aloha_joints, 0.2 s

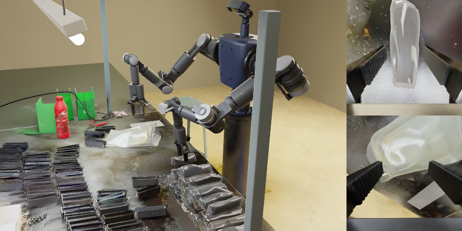R joints -59 63 89 -102 34 136 -30, 441 -416 171, -7 2 -100, 64 -76 -6, 74. L joints -139 -105 -18 61 -52 -91 -74, 297 -63 30, -16 -8 -98, -10 99 -6, 62. Camera 984 1681 956, -32 -88 -34, -94 34 0
[-2.427, -1.828, -0.314, 1.072, -0.912, -1.594, -1.292, 0.83, -1.023, 1.108, 1.551, -1.788, 0.593, 2.368, -0.519, 0.99]

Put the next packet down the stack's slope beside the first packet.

[-2.436, -1.826, -0.319, 1.091, -0.919, -1.611, -1.303, 0.84, -1.023, 1.108, 1.551, -1.788, 0.593, 2.368, -0.519, 0.99]
